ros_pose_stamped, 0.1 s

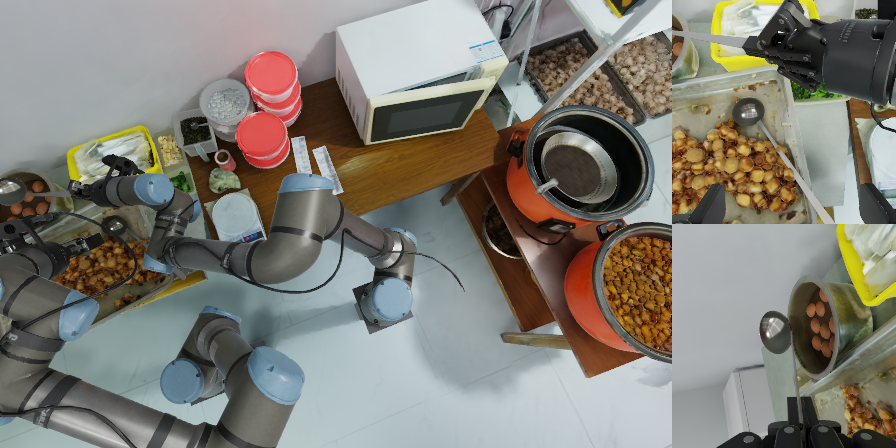R 561 409 333, 42 81 -40, -20 -35 -92, 4. L 379 367 425, 48 -1 -88, -1 -100 1, 88. Camera 0 -135 1242, 25 -9 -96, -35 -94 0
right_pose: {position: {x: 0.5610, y: 0.4087, z: 0.3327}, orientation: {x: -0.811, y: 0.203, z: -0.126, w: 0.534}}
right_gripper: {position: 0.0037}
left_pose: {position: {x: 0.3791, y: 0.3672, z: 0.4246}, orientation: {x: 0.968, y: -0.003, z: 0.250, w: 0.006}}
left_gripper: {position: 0.0876}

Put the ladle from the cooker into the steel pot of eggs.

right_pose: {position: {x: 0.5828, y: 0.4651, z: 0.2704}, orientation: {x: -0.809, y: 0.224, z: -0.136, w: 0.526}}
right_gripper: {position: 0.0000}
